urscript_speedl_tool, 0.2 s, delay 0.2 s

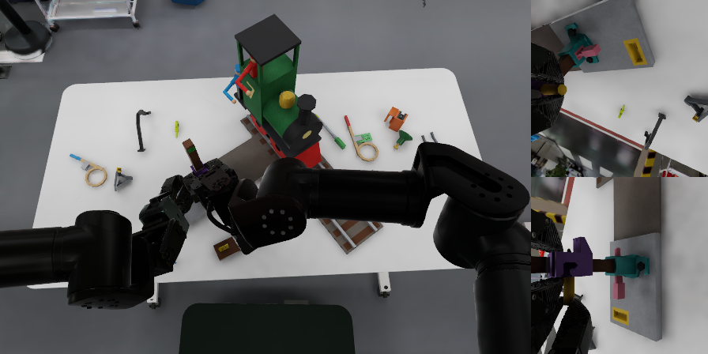R -158 709 316, -40 71 58, -82 0 -57, 28. L -195 722 289, 4 60 80, -40 -72 57, 13. Camera 856, -1 92 39, 100 1 0

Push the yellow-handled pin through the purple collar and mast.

speedl(in_tool([0.001, 0.006, -0.002, 0.00, 0.00, 0.00]), a=5) # right
rq_move(146) # right
speedl(in_tool([-0.007, -0.002, 0.002, 0.00, 0.00, 0.00]), a=5) # left
rq_move(192) # left
